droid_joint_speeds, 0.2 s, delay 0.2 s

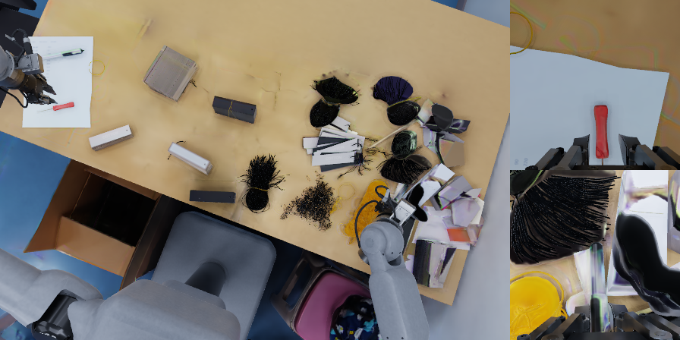R joints 12 11 -59 107 121 -32 57, 509 -465 17, 46 -29 -84, -27 -94 18, 15. L joints 102 23 -50 -70 -32 20 74, 428 597 86, 0 -1 -100, -84 -54 0, 26. Camera 337 -68 1137, 10 3 -99, 36 -93 0

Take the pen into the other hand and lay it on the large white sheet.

[0.21, 0.00, 0.15, 0.19, 0.34, -0.17, 0.34, 1.00, -0.17, 0.15, -0.04, -0.28, -0.23, -0.39, 0.09, 0.70]
